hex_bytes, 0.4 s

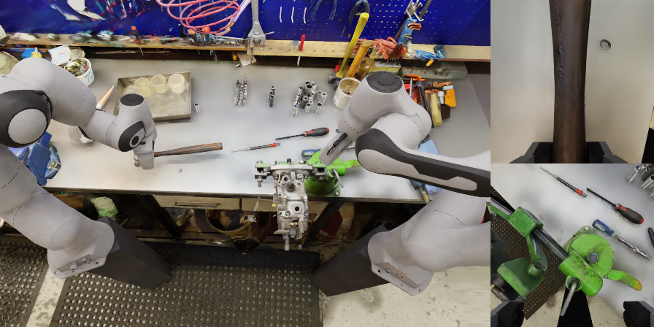R 283 756 434, -3 100 0, 72 2 69, 78. L -353 1011 553, -4 99 -14, 16 -13 -98, 24. Camera 1077, 1 89 45, 100 -1 0

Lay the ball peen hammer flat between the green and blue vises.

8008008008008008000115177DE8147B97E28A7FFF
